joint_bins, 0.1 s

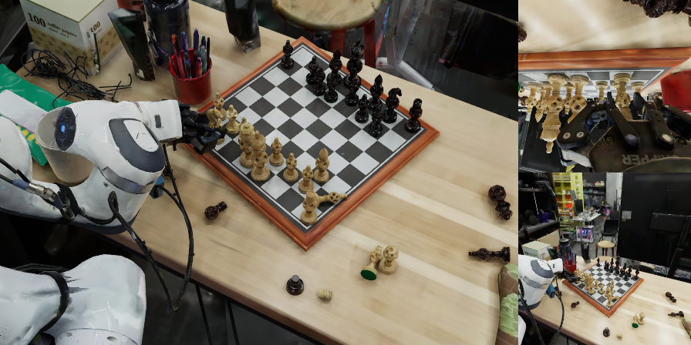R joints -64 -51 93 -157 -17 190 84, 510 138 65, 74 -31 -60, 38 92 0, 42. Camera -239 -382 1156, 51 29 -81, 48 -88 -1

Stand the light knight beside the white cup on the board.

139 131 119 125 128 122 126 120
